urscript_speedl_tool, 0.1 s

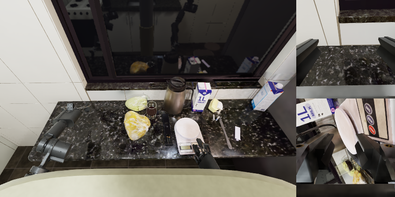R 262 735 323, -6 34 94, -30 89 -34, 32. L -404 646 534, -3 40 92, 100 0 3, 78. Base. Camera 807, 0 75 66, 100 0 0

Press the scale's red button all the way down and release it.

speedl(in_tool([0.013, -0.030, -0.030, 0.11, 0.03, 0.02]), a=5) # right
rq_move(151) # right
speedl(in_tool([0.000, 0.000, 0.000, 0.00, 0.00, 0.00]), a=5) # left
rq_move(0) # left
set_base([0.000, 0.000, 0.00])
